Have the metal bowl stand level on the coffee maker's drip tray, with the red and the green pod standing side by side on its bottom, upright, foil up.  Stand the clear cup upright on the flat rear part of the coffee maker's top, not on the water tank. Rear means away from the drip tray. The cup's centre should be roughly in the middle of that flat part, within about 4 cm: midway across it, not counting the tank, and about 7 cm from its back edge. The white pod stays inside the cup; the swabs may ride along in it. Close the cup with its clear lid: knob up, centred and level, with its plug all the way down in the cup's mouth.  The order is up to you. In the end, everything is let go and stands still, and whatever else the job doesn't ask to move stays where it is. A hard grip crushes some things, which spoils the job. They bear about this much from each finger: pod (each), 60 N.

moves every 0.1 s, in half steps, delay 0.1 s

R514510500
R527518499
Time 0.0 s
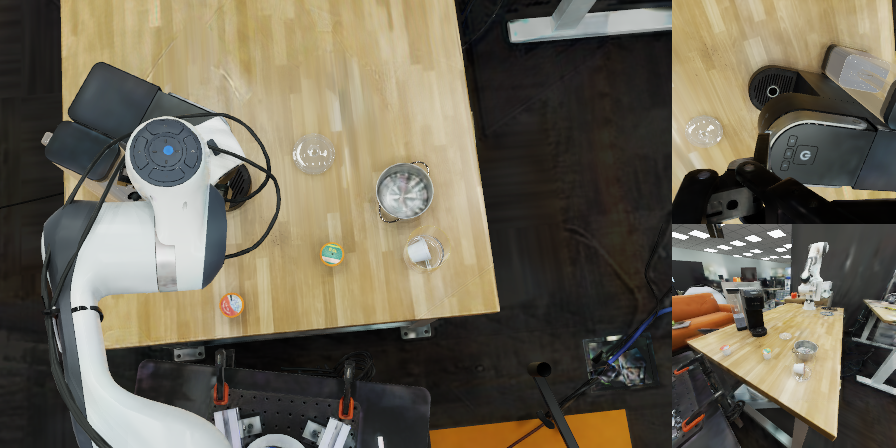C578 R442748314481597514404479518089e469684185

R559538499499498497500
R583552499498496496500
R618572499497496493500
R641586500498496492500
R655598501498494492500
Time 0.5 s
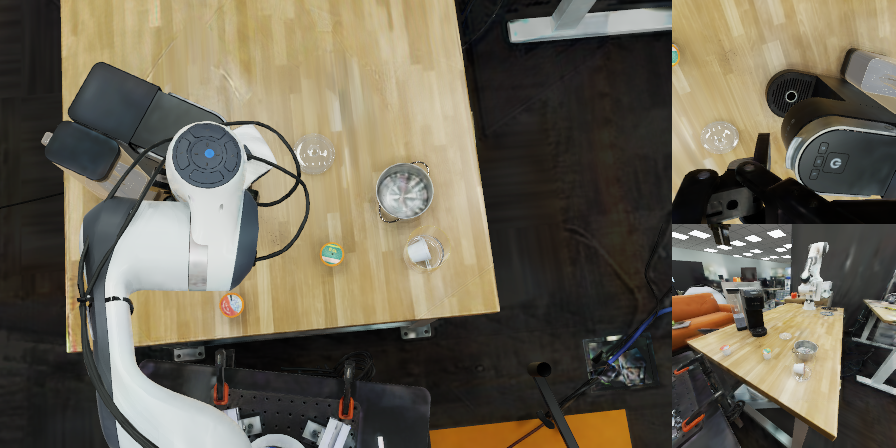C578 R454756314482598512404480519089e470684186

R659604498497494491500
R660604497497494491500
R659604498497494491500
R661604500497492491500
R661604500495492489500
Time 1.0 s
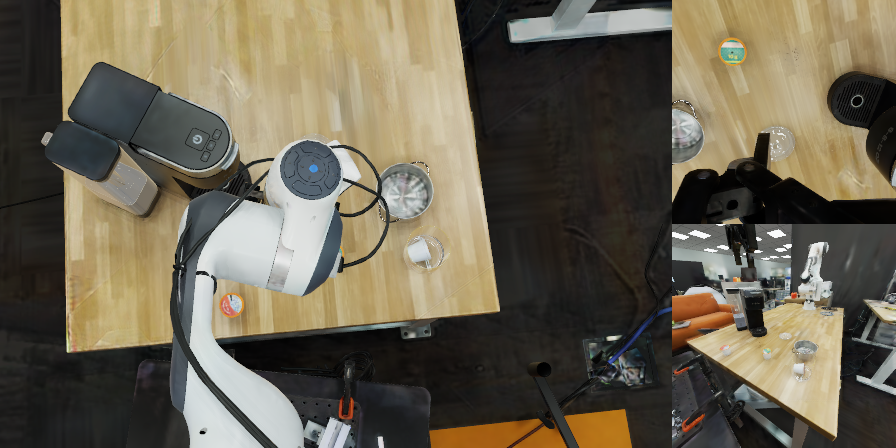C578 R483775313486599509403484517089e472683191

R663604501495492489500
R663604501495492489500
R663604501495492489500
R664604502494494491500
R665604505494494491500
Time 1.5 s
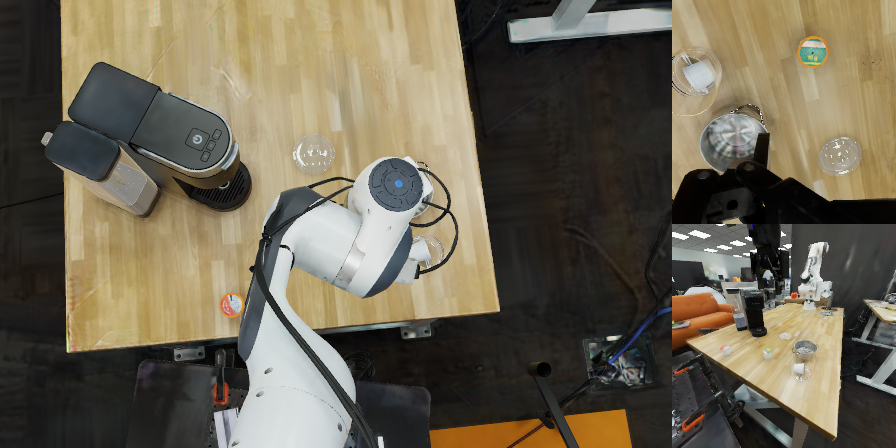C578 R512795311490599507402489515089e477683205

R670602508492492490500
R670602511492492490500
R669604515494492491500
R657610519496494492500
R648614522495494494500
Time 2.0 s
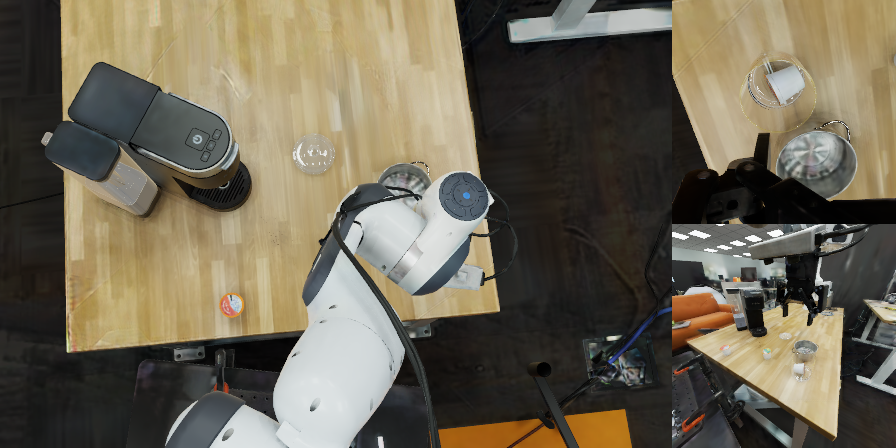C578 R541813309496600503401496512089e484686225

R614620525496494495500
R585622528496494495500
R548594521498496496500
R520566516
R509532516
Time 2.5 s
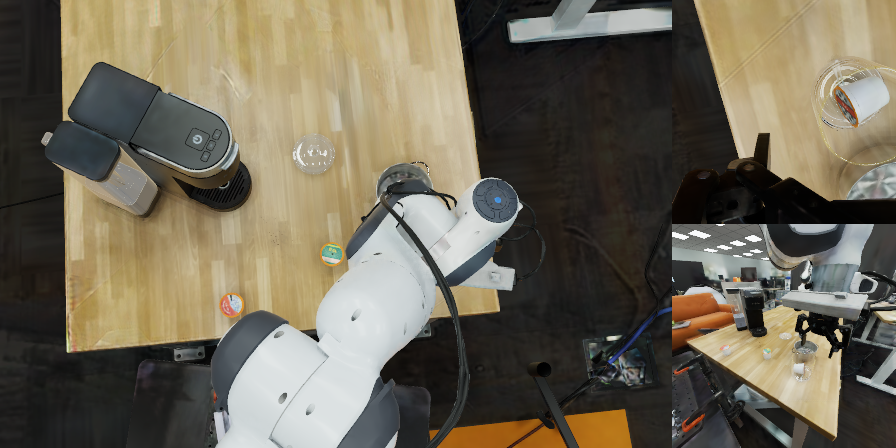C578 R557834310500600498401500510089e492695244

R507506515
R510494514
R510492514
R509492511
R508494510
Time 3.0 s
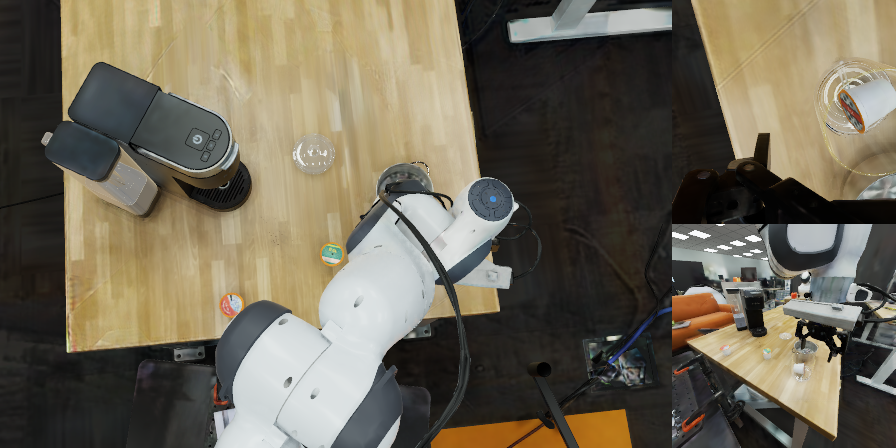C578 R557837310500600498401500510089e492697247

R506494509
R504498505
hold
hold
hold
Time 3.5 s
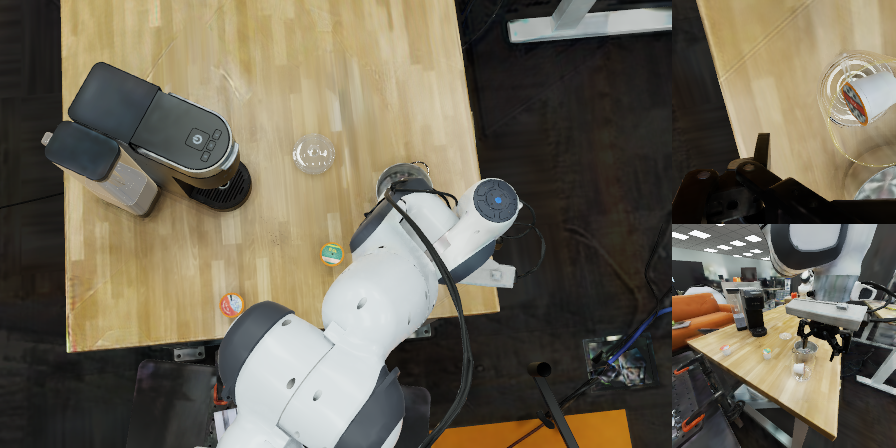C578 R558837311500600500400500510089e493698247

hold
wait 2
R499516497500500500481
R498532496500500500481
R496560495498500499460
R497580493498498499469
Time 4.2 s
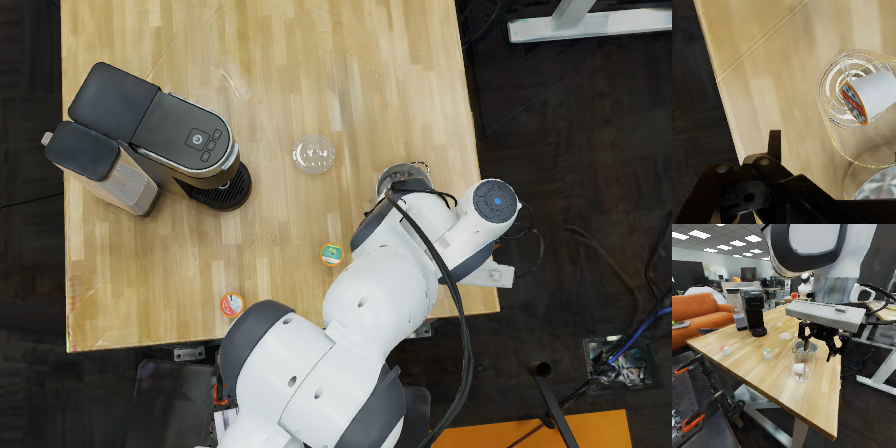C578 R558838312499600500400499510071e494698248

R497582493498498499468
R500572493498500499478
R502546497500500500487
R504522501
R505504503
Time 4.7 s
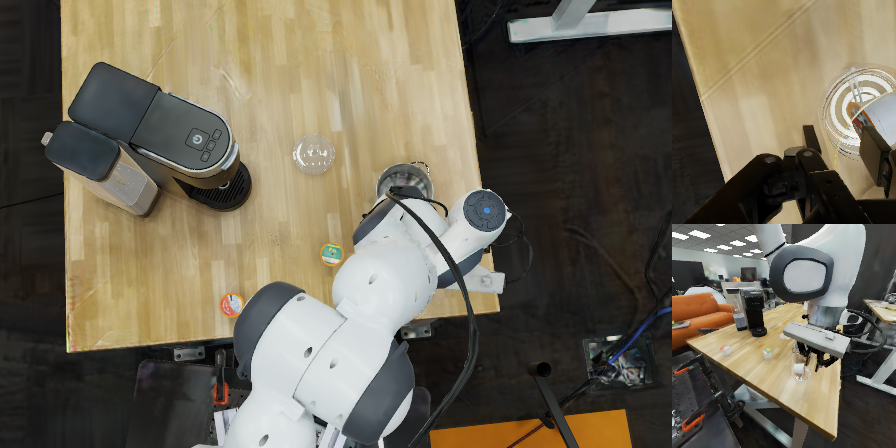C578 R557851310499600499400500510034e496704253

R505498503
R504498505
R501498503
R500500500500500500466
R498502499500500500466
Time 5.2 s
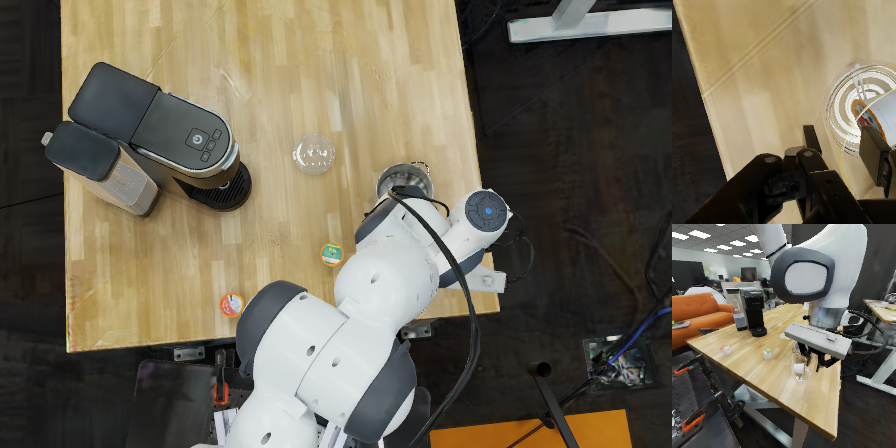C578 R558851311500600500400500509032e497704254

R499502497498500499470
R499502497498500499480
R499502497498500499489
hold
hold
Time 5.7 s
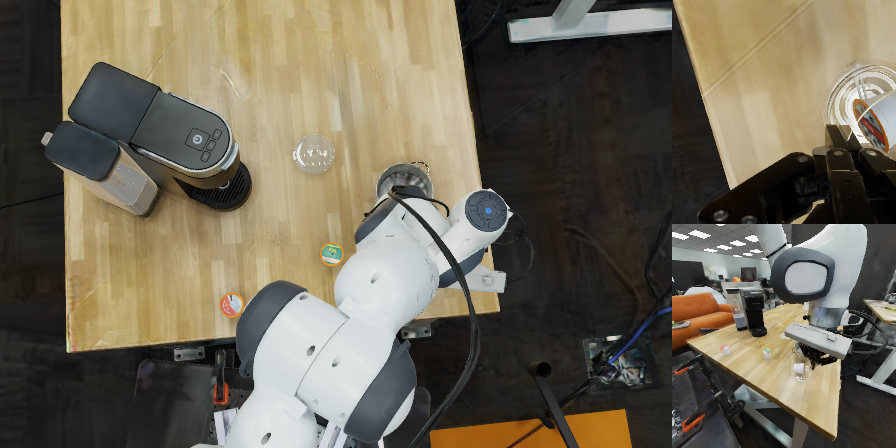C578 R558851311500600500400500509004e497704253

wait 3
R499486497
R499470497
R498432499
R495398497
R482352497
R470318498
R451300500
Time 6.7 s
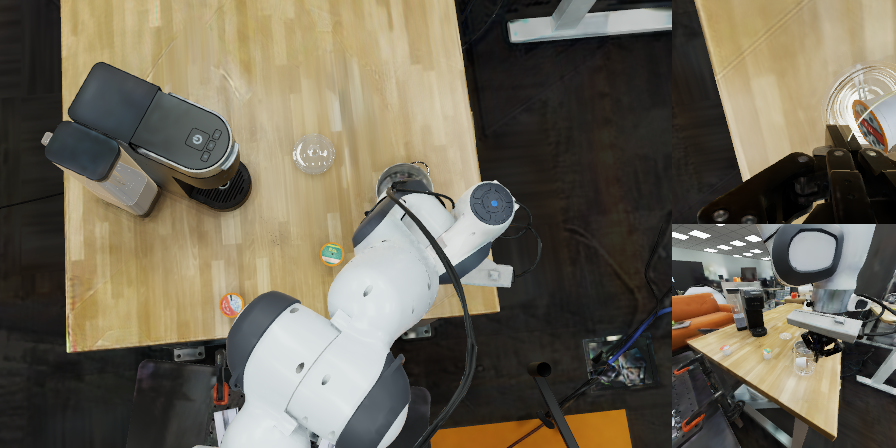C578 R559839313500600501400500508004e494699248

R440296499
R433298498
R433304498
R432310499496504499496
R431316501496504499496
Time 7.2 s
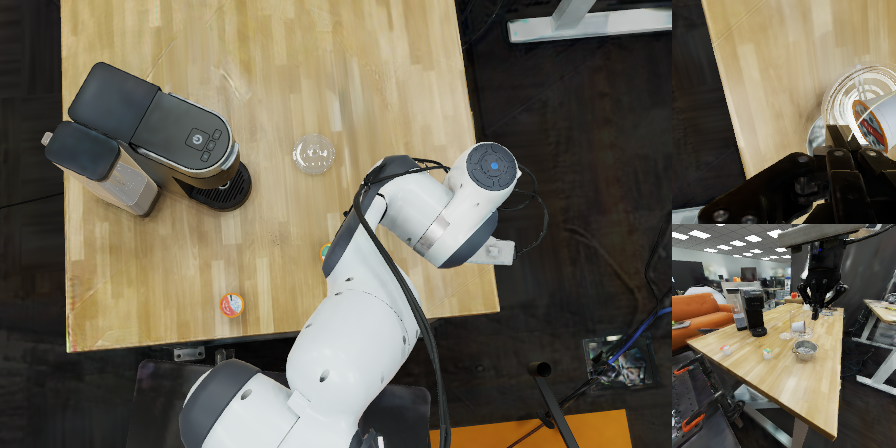C578 R549804318499600502400499507004e485687229

R418328506494504498496
R406336513494506498496
R385358522493506495496
R372376530493506495497
R357406537493506495496
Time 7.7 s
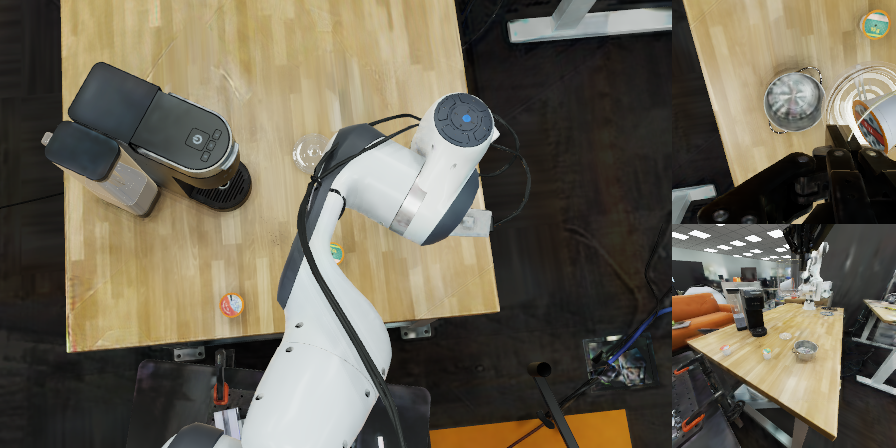C578 R531773323498600503400498507004e479683216

R349430542492506494496
R344458545492506494496
R342478546492506494496
R342492549493506495496
R343500552493508495497
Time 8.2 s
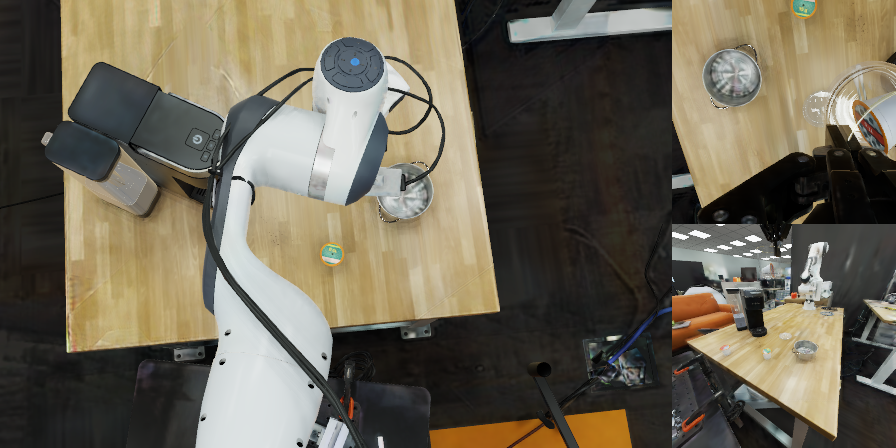C578 R499762334498600503400498506004e475683215

R344502557492508497496
R340504562492508497496
R338504565494508498496
R337502567494508498496
R337502567494508498496
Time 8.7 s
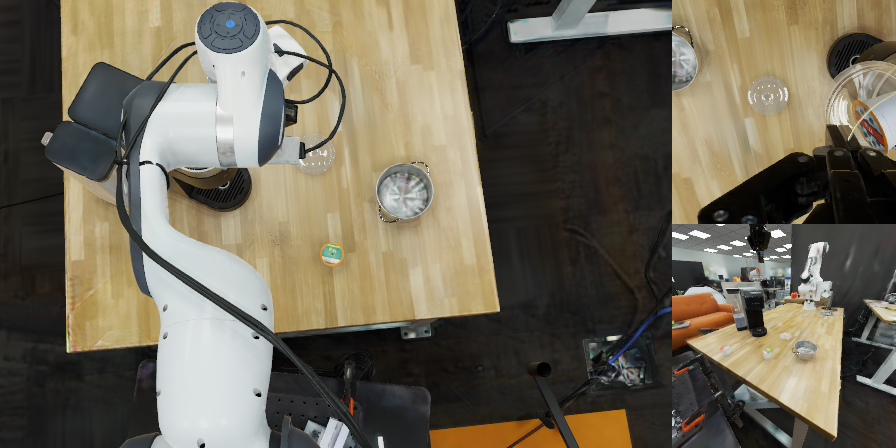C578 R467763345499600503400499506004e470685224

R336500569494508498496
R336502569494508498497
R336502571492508497497
R345502570493508495497
R354504569495508494497
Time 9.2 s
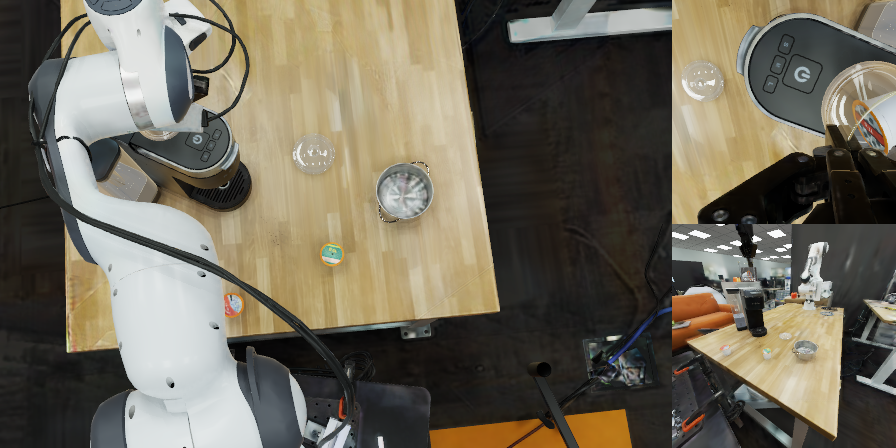C578 R433764356497600502400497506004e464690238

R387516561496508492496
R416530551496508492496
R455542537497508491497
R481548524497508491497
R498544513498506492496
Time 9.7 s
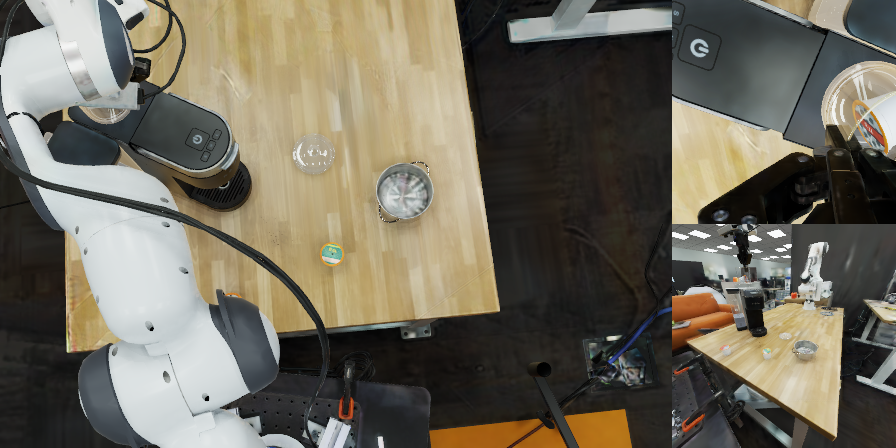C578 R413770365496600500400496506004e457699251

R503536509501506491496
R504520508503506492496
R505508503503506492496
R507506500503506492496
R507506500503506492496
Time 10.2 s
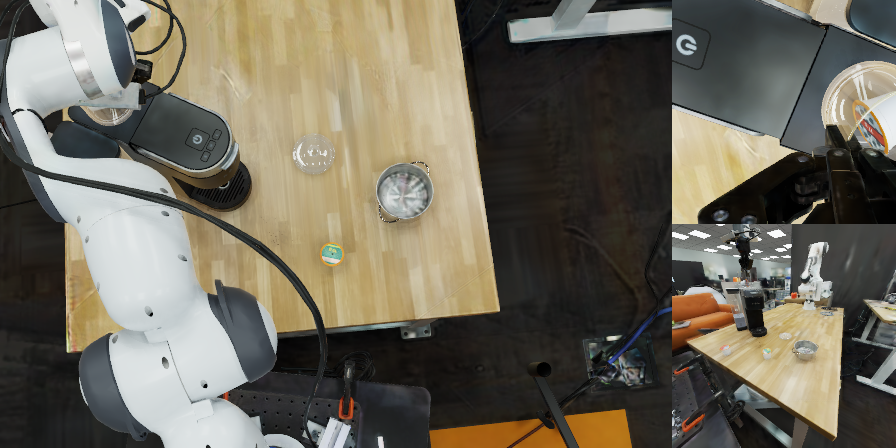C578 R412775366496600499400496507004e456701254

R507506500503506492496
R507506500501506491496
R507506497501504491496
R505506496500504493496
R507506497
R508506498
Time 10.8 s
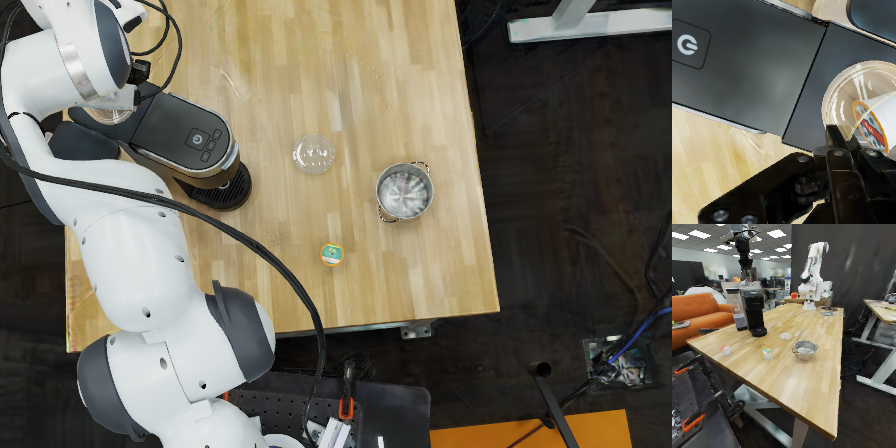C578 R412774366499600500400499509004e456701254

R508506498
R508506498
R508506498499500497529
R508504498499500497529
R507504497498500499526
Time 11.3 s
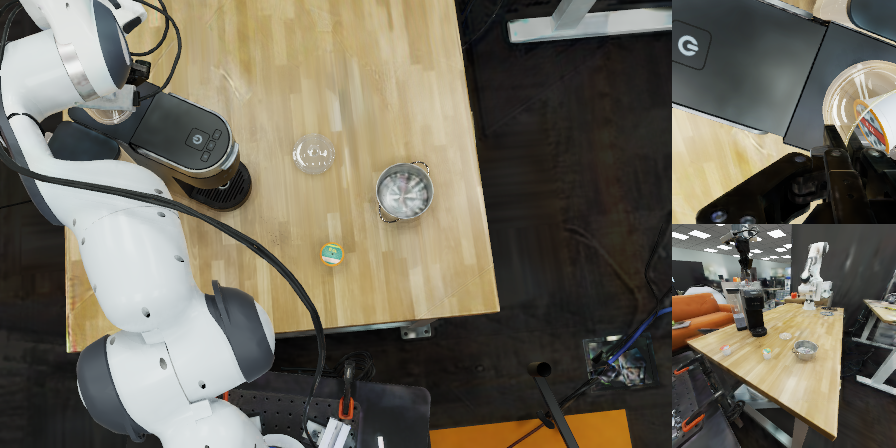C578 R413775366500600500400500509011e456701254

R498498499499500502516
R494476498501498503507
R491458499
R492426497
R495398497
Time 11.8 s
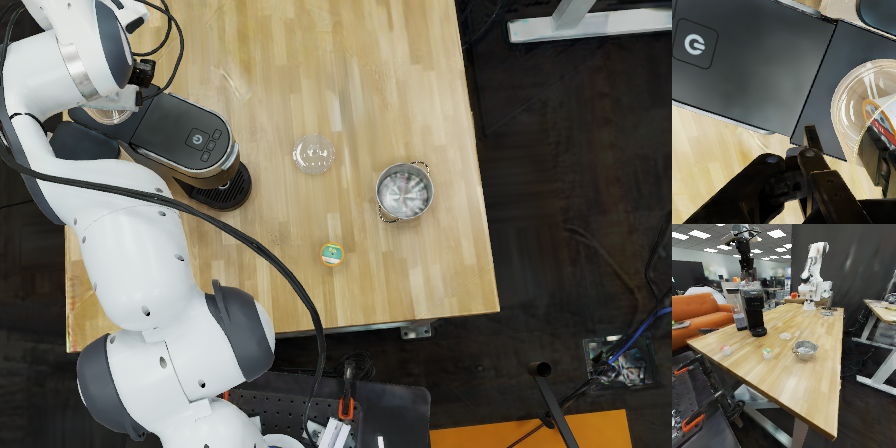C578 R413775367501600500400501510032e456701254

R506396495499500502500
R513406495499502502500
R536444498496510502500
R553476498494516505500
R584512498490528508500
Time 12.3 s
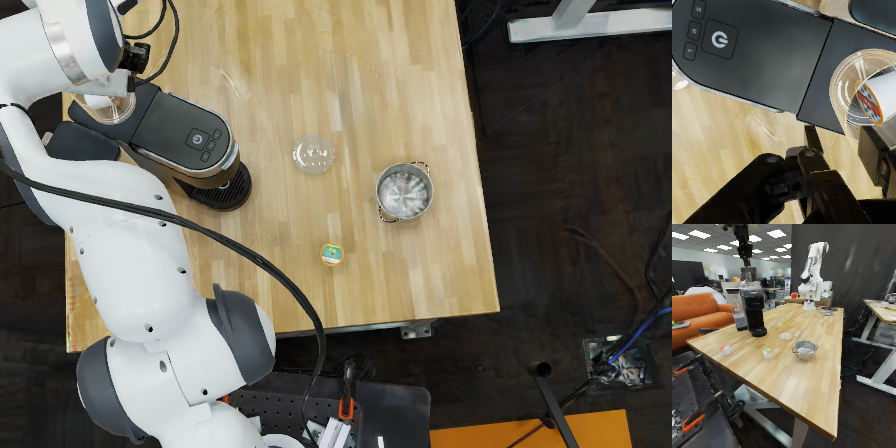C578 R417761367501600501401501512032e457700253

R605534495488538511500
R626562490486546513500
R634580489487552515500
R631596486491552516510
R622606485491552516510
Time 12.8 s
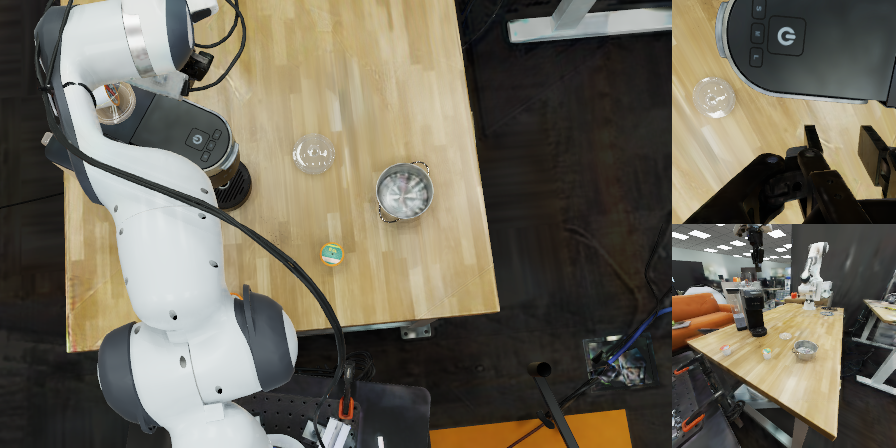C578 R440771369499600494407501537034e463700255

R609616483491552516518
R601624485493550514510
R590632489494548515517
R586640496495546514509
R579648499495546514517
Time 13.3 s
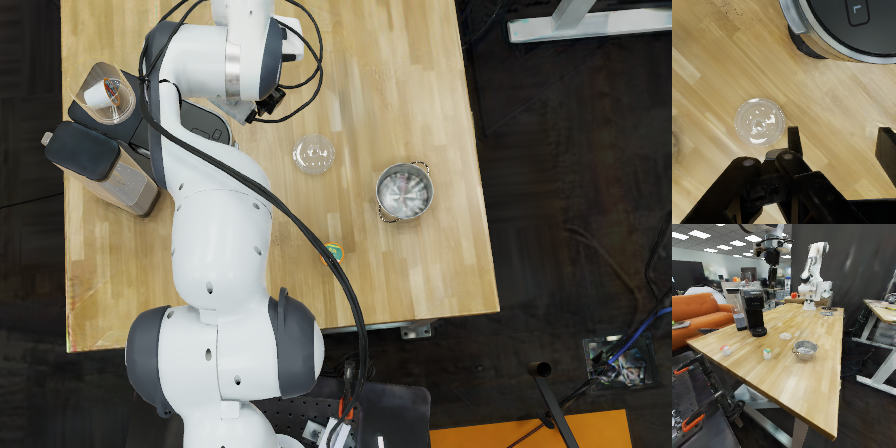C578 R464795367492599490423500564058e470701257

R577652502495544514509
R570656505495544514516
R568656508496542512508
R560658515495544511515
R554660520495544511509
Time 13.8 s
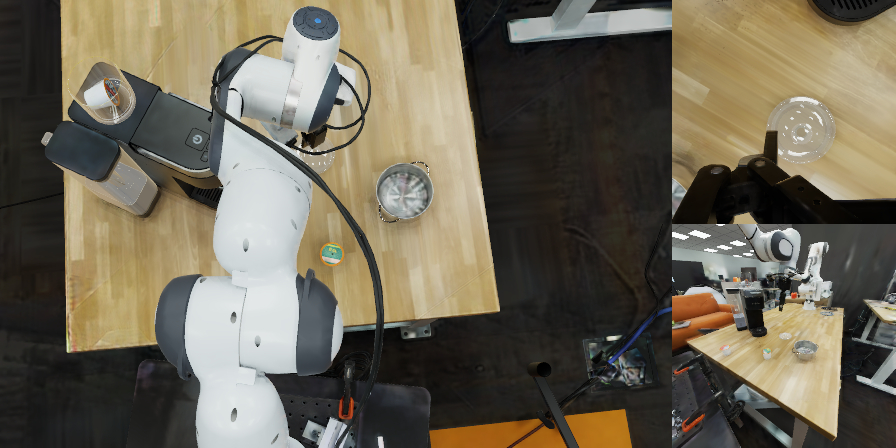C578 R481826365485598488443501582081e475710265

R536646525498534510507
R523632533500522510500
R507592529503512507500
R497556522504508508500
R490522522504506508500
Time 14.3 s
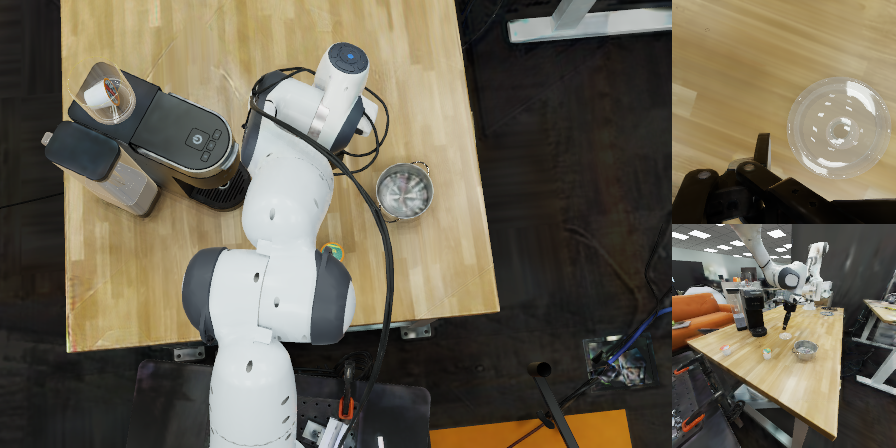C578 R489852364482597487456504590089e479722274

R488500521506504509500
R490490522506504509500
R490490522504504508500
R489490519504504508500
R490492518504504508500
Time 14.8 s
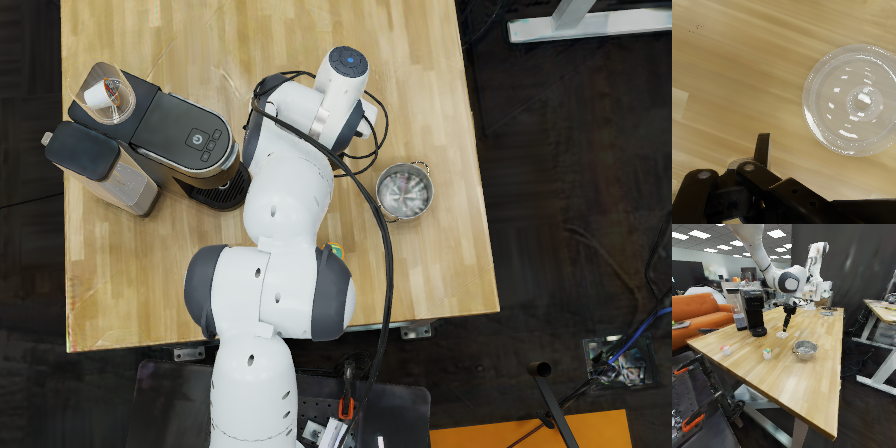C578 R489854365481597488457503590089e479724275

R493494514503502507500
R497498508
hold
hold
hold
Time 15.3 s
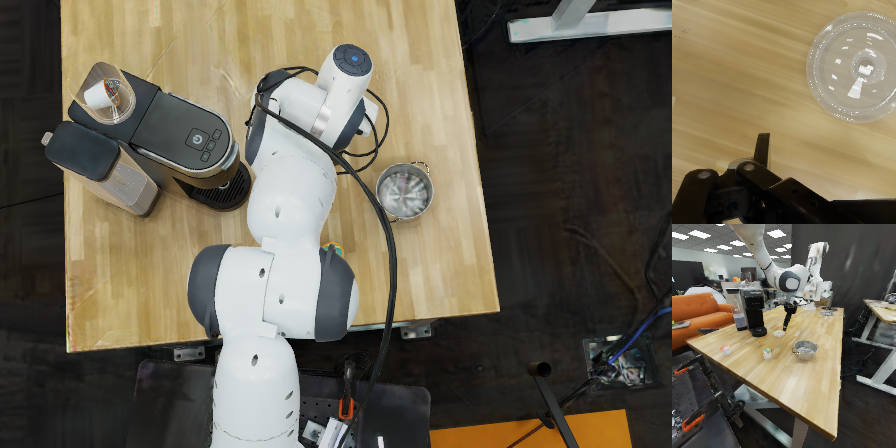C578 R488853367478597490459500591089e480724275

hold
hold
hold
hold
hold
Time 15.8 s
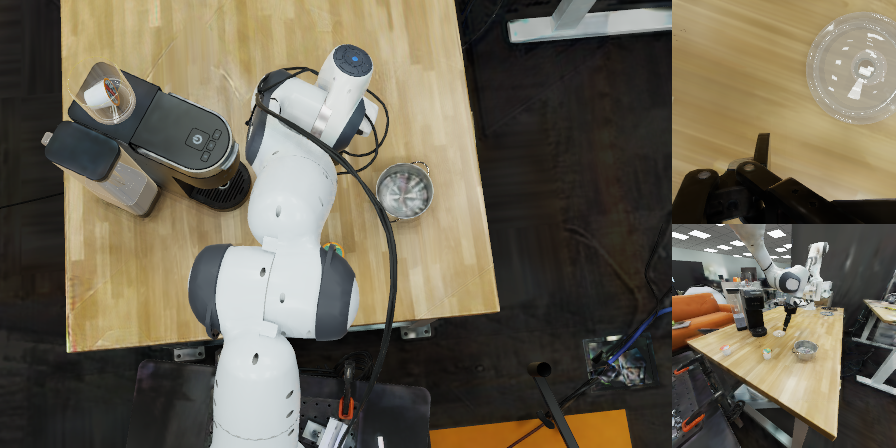C578 R488854367478597489458500591089e480725275

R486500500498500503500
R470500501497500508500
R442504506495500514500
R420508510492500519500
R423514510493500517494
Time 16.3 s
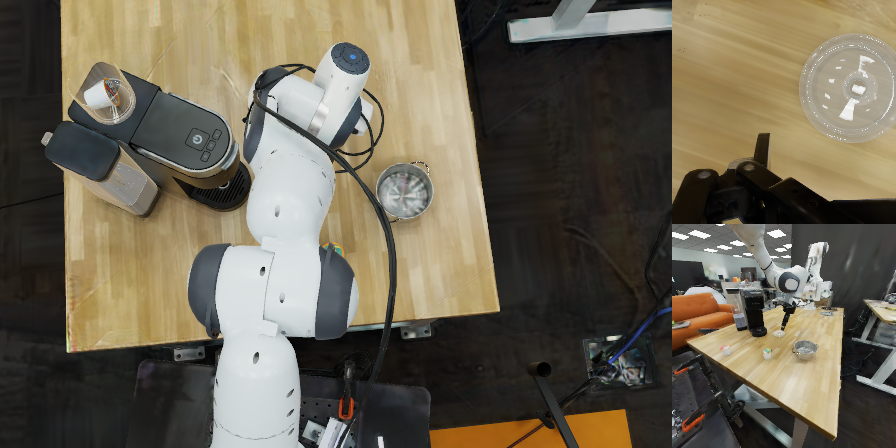C578 R482853367473596487458500591089e480726276

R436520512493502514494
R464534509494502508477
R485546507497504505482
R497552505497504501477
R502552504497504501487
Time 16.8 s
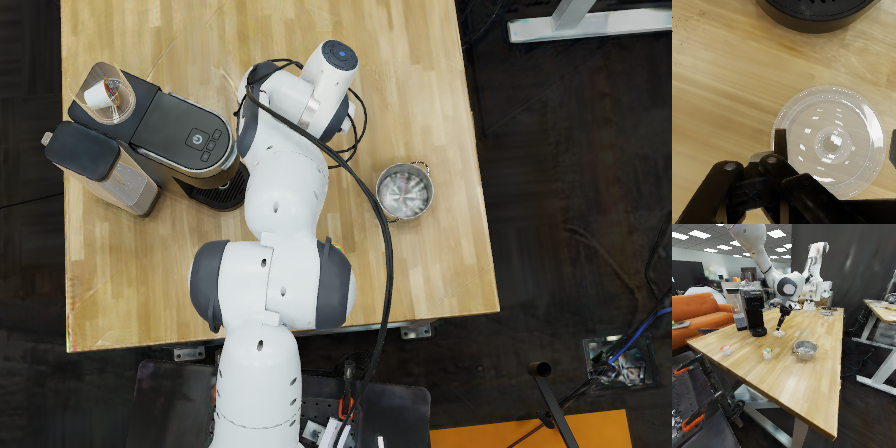C578 R472858368466593484457500590066e479731278

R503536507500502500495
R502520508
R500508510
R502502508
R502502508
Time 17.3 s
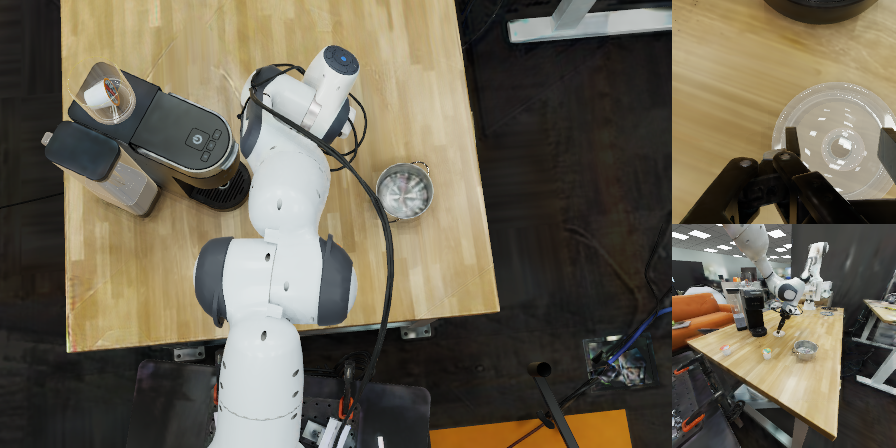C578 R472863368466592483457501590057e480735280

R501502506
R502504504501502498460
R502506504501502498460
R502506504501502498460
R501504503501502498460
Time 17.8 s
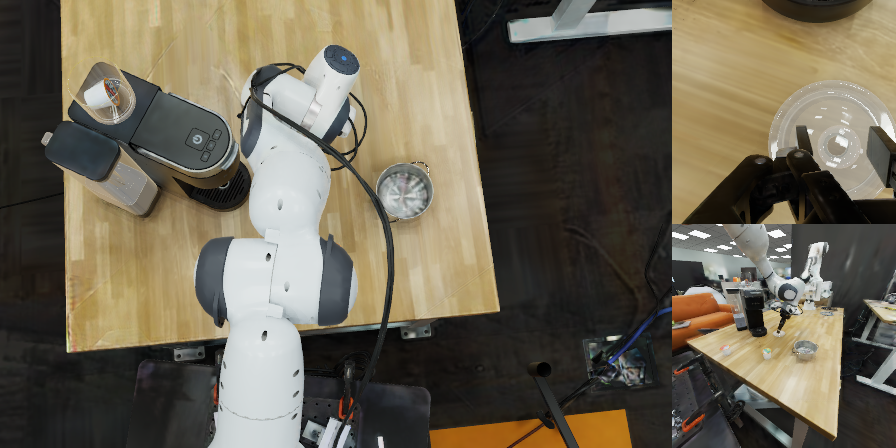C578 R472863368466592483457500590039e480735280

R500502500501502498467
R500500500501502498473
R501500498500502500473
R501500498500502500473
R501484498
R499468497
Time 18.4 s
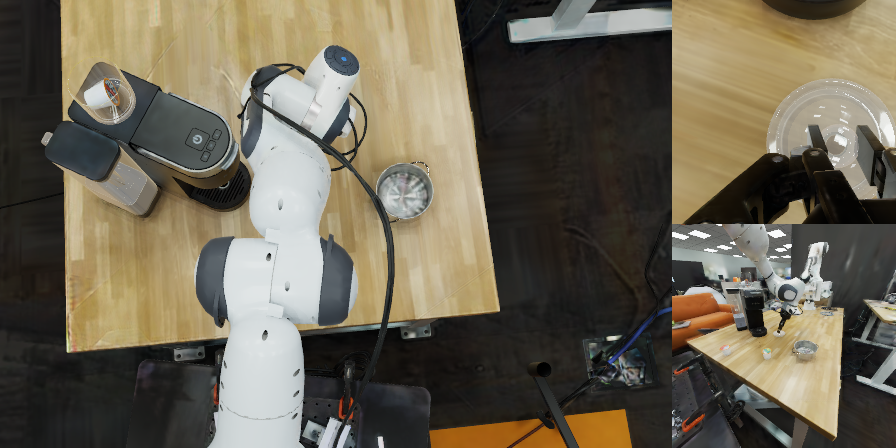C578 R472863369466593484458500591028e480735280

R498432496
R496398495
R491352492
R487320484
R484300477494498498490
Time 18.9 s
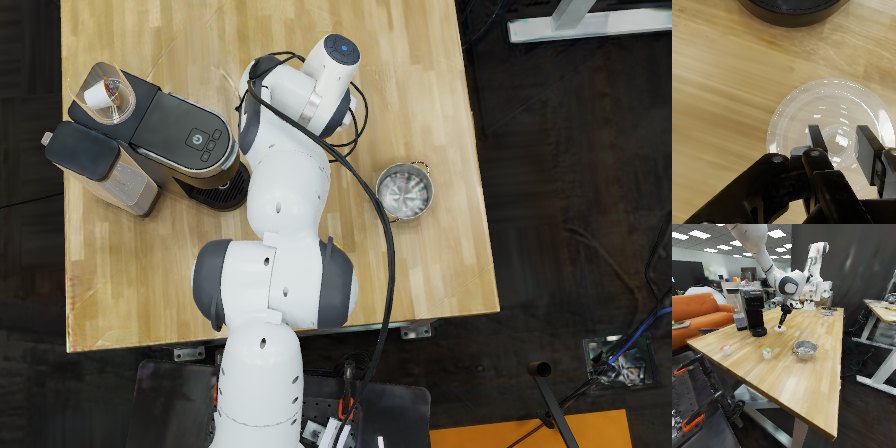C578 R472852373465593487459497591028e480730278

R483294471492498497490
R483298469492496497490
R484304467492496494490
R484308470492496494490
R485310475492498494490
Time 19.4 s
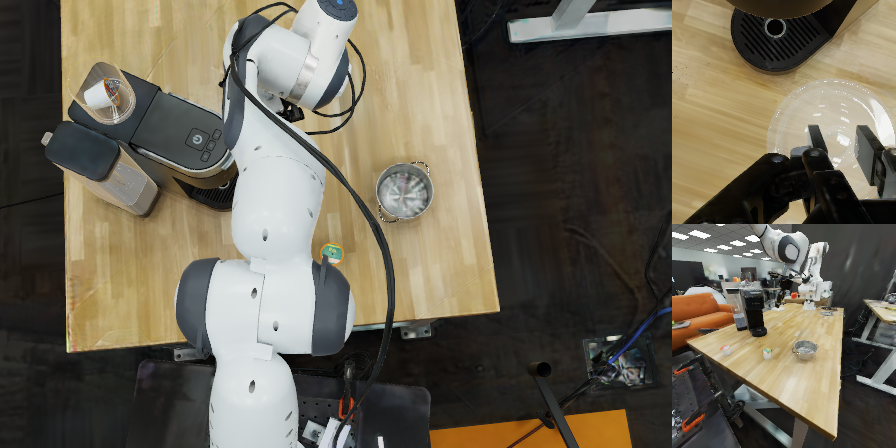C578 R468816374463592487459496591028e478715269

R485310480493498493490
R484312484493498493490
R474316485495498494490
R463320487495498494490
R437332486495498494490
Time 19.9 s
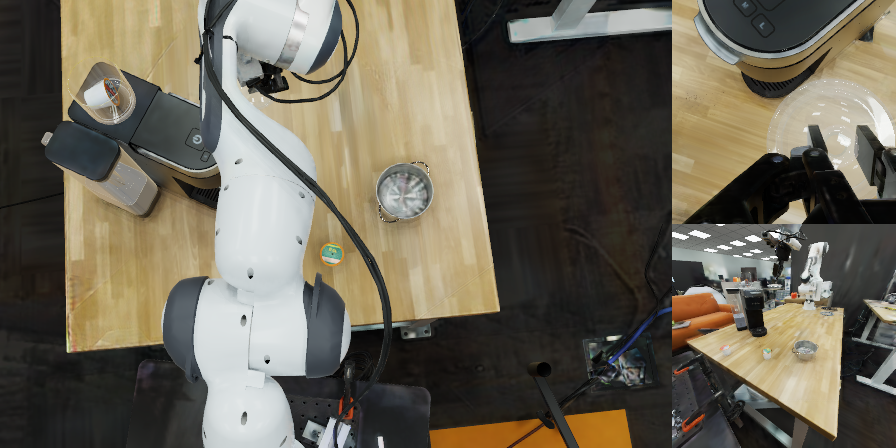C578 R462781373463592487459496591028e476708263

R413344486493498493490
R382374484493498493490
R362398482495498494490
R344440482495498494490
R336470481495498494490
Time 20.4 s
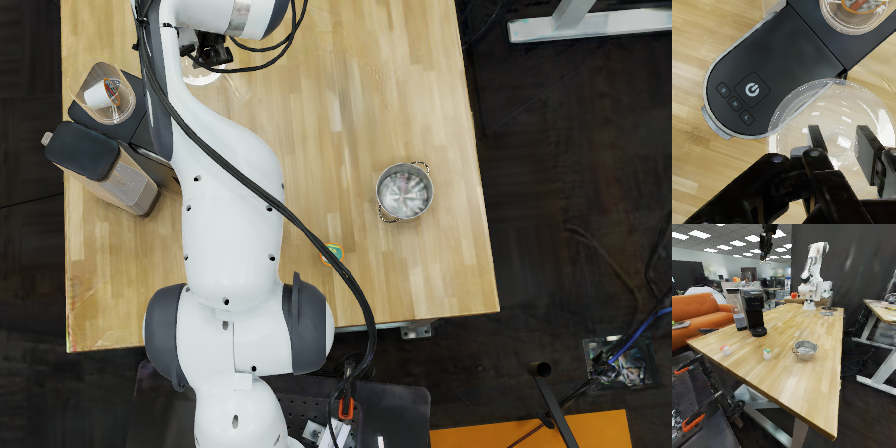C578 R442754371463592487459497591028e471707263

R333502481495500494490
R335520485495500494490
R356528493497500493490
R375530498500500493490
R419520497500502493490
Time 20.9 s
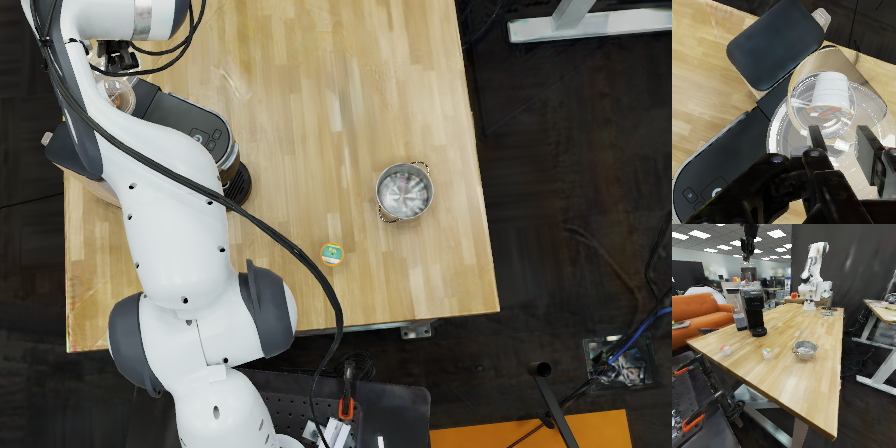C578 R409755368463592484458499591028e461709264

R454512493500502493490
R485500494
R502496497
R507494497
R508494496
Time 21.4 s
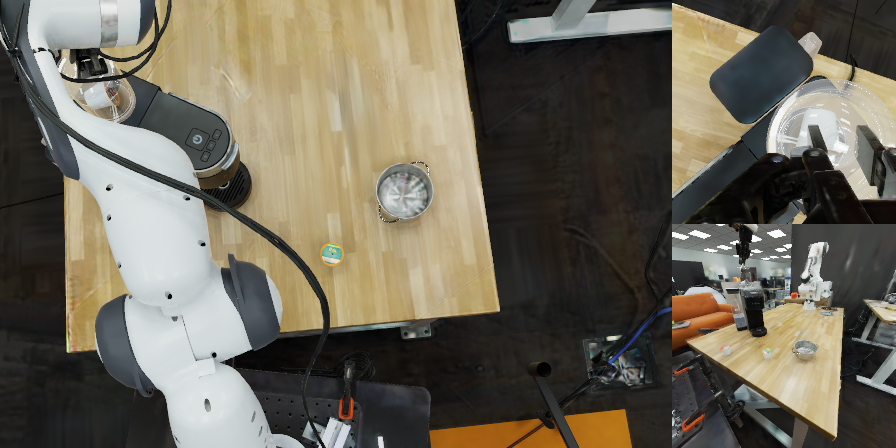C578 R399758367464592484458500591028e457711265

R508494496
R508494496
R505494496
R503494495
R500496493
R500498493
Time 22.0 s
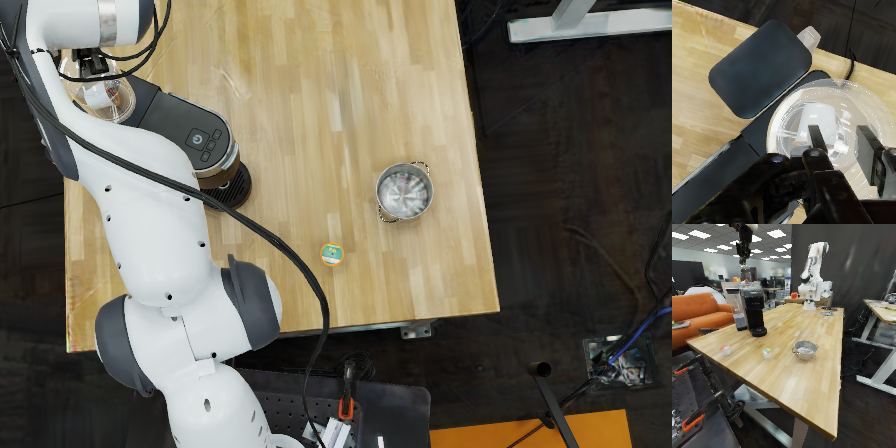C578 R400757368466593485459500591028e457711265

R501498491
R503500492
R503500495
R504500498
hold
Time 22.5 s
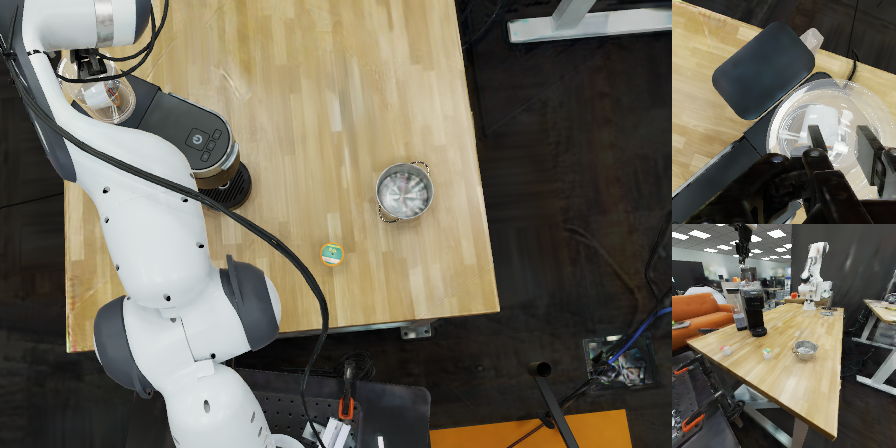C578 R400757367466593484458500591028e456711264

hold
R500512500
R498524499
R498532499
R497538501
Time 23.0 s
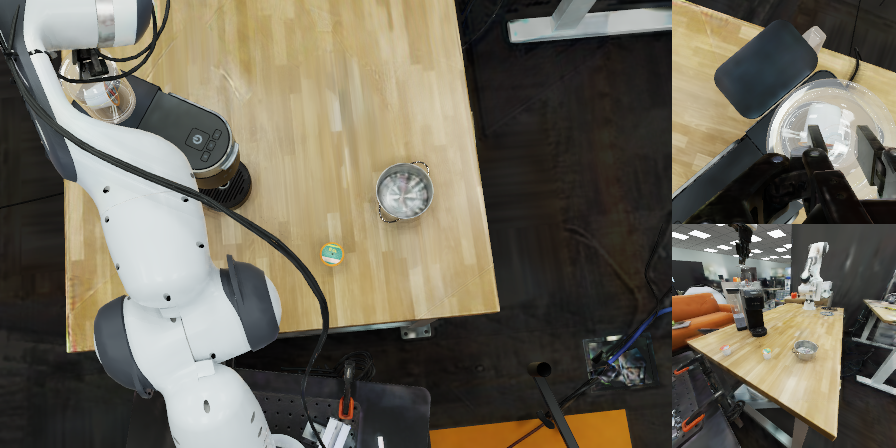C578 R400758366467593483458501591028e456711264

R496528502
R496518502
R498508503
R498504503505498503490
R498504503505498503490
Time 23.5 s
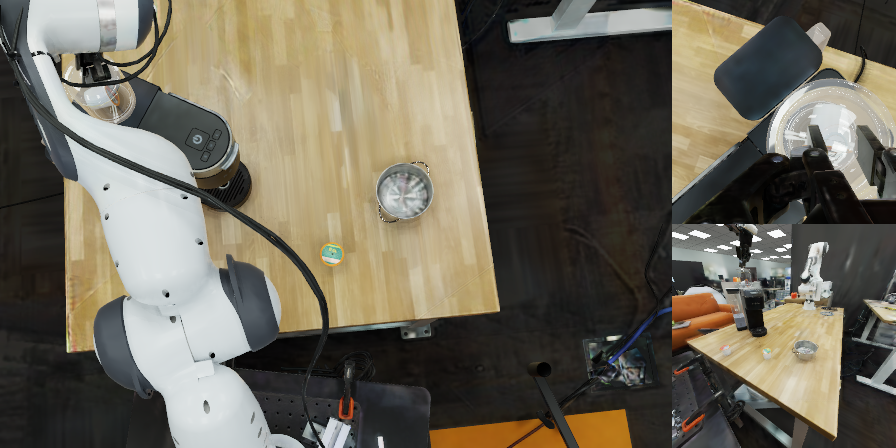C578 R400761366467593482459503591028e456711264

R498506503505498503490
R499506502
hold
R498508499
R498514499
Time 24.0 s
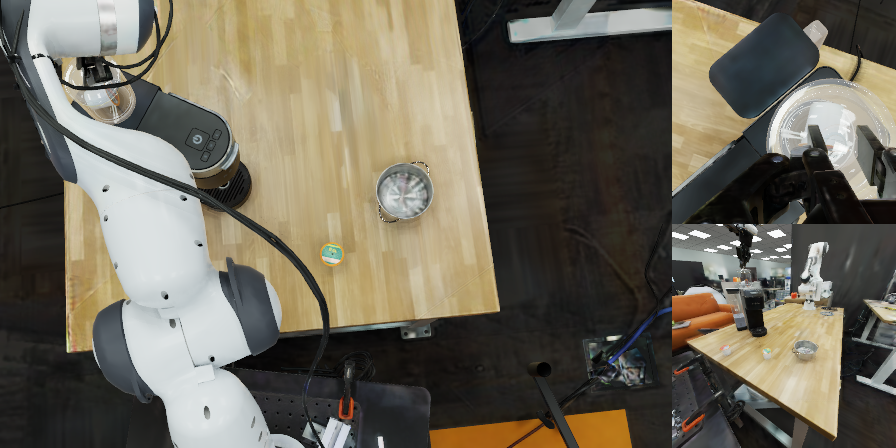C578 R400762367467593484458501591028e457709263

R496518499
R496522499
R496514499
R496508499
R494508501
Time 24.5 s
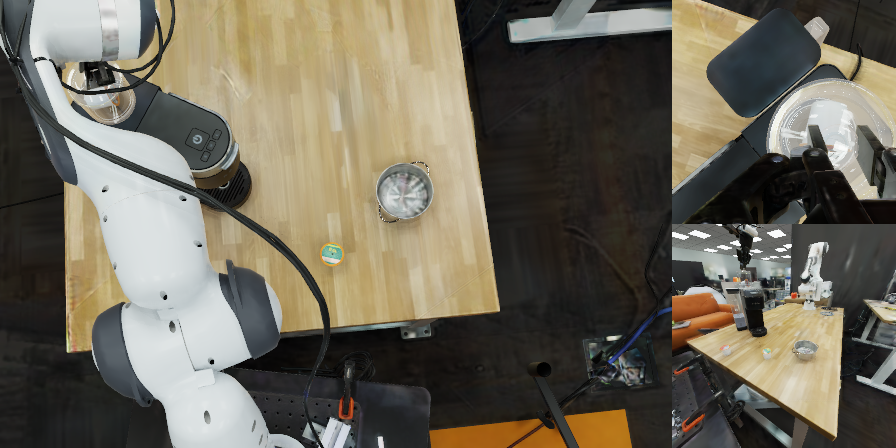C578 R401765366467593485458500591028e457708262

R494508501
R494508501
R494508501
R494508501
R494508501
R494508501
R496508502
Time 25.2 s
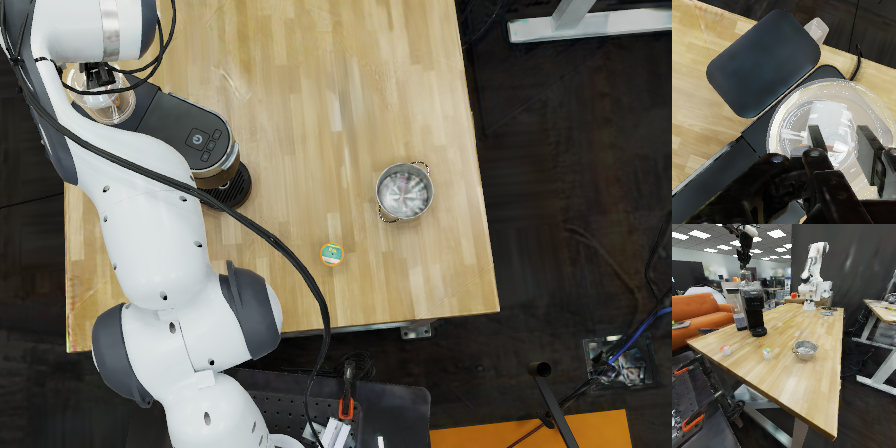C578 R401765366466593485458500591028e457708262

R496508502500500500525
R496506502500500500525
R496506502500500500525
R498502503500500500516
R499480504500500500507
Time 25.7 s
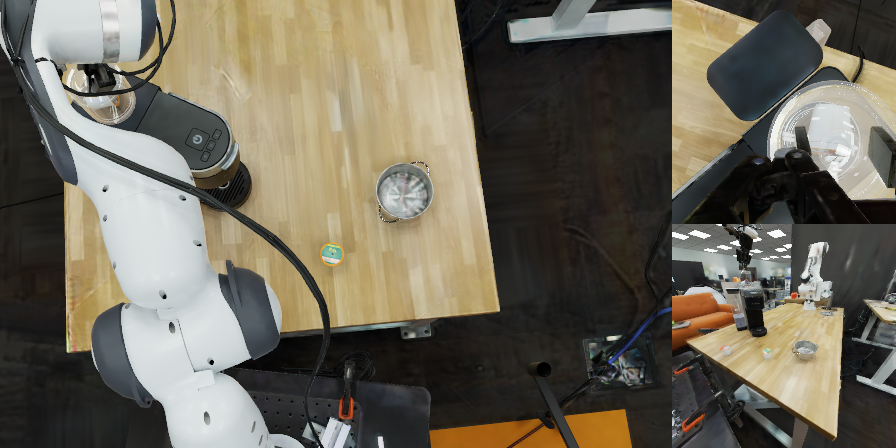C578 R400766366466593484458501591049e457708262

R501460506
R502430504
R503406499
R510410490500494500500
R514426483500490500500
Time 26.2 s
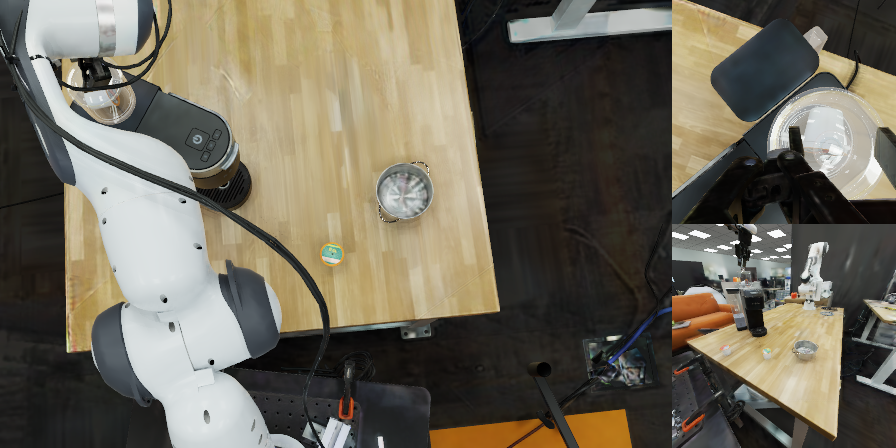C578 R400759366466593484457499590052e457708262

R526456467503474499500
R537476450504458501500
R550492428509442501500
R561500408512430501500
R570510393513422499500
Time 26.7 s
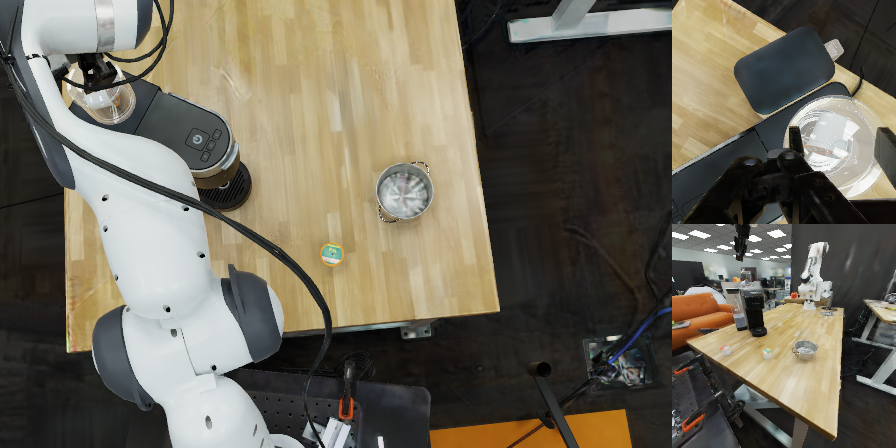C578 R402754361467592481438494578052e458706260

R573518385516420499500
R572530382517418497500
R572540382518418498500
R572554382520418499506
R573562385520418499506
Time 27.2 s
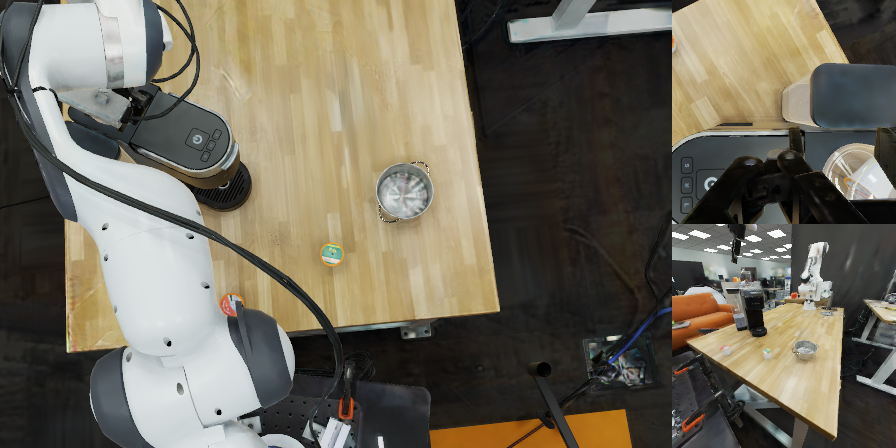C578 R412760344475593474408486536053e462695247

R575574384520418499508
R576580387523416499500
R576590387523416499507
R575596389523416499500
R575606389523416499507
